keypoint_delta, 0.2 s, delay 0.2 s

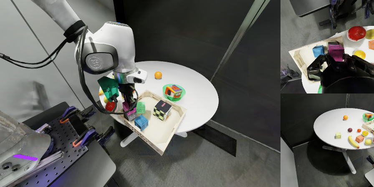R -68 361 317, -2 100 -1, -53 0 85, 48. Camera 468, -1 65 76, 100 2 0

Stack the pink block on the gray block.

R500498499483499535526499468
